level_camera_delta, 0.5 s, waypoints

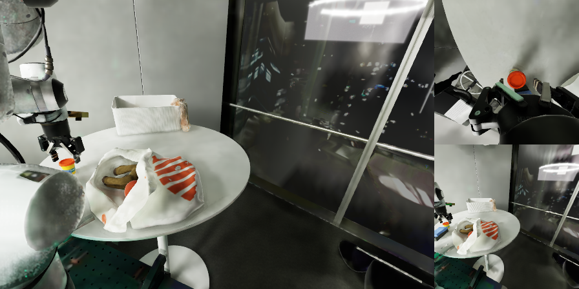R -545 431 656, 1 100 -1, 100 -1 -6, 82. Camera 488, 3 44 90, 100 -6 0

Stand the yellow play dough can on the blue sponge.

R498517502502500502499
